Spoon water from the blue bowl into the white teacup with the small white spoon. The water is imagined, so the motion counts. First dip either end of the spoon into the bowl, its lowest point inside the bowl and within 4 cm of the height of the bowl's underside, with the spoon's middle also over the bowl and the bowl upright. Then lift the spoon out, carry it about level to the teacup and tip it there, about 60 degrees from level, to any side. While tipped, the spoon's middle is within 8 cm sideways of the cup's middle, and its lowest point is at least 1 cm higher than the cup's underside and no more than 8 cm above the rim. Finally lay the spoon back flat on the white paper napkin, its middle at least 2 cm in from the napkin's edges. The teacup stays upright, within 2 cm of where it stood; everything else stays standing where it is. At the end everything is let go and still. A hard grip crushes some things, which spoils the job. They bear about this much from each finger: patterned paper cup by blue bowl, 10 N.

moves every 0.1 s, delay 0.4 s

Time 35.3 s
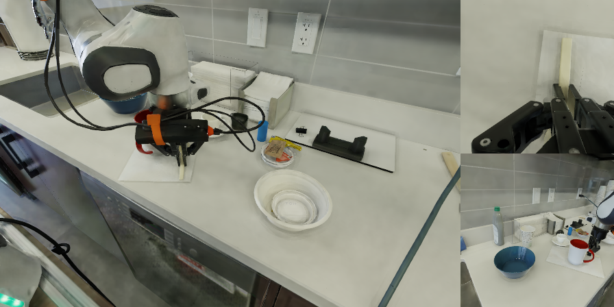C539 R470600365499599510400500490012e416448309

hold
hold
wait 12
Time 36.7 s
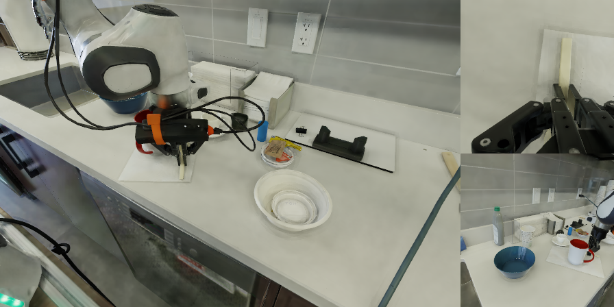C539 R470600365499599510400500490012e416448308

hold
hold
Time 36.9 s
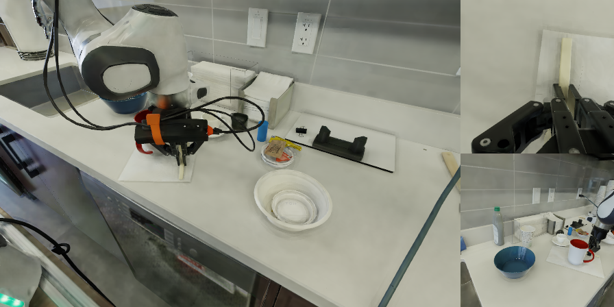C539 R470600365499599510400500490012e416448308

R501500500500500500514
R501500500500500500514
R501498500500500500514
R501496500500500500506
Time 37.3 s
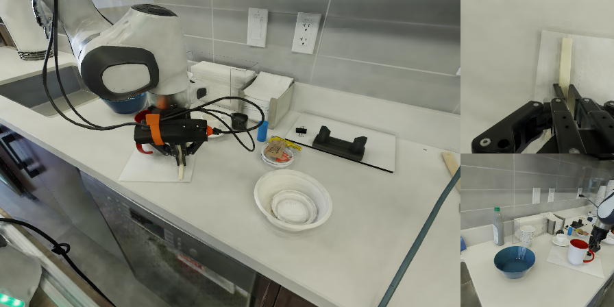C539 R469600365499599511400500490012e416448308

R501488500
R500481499
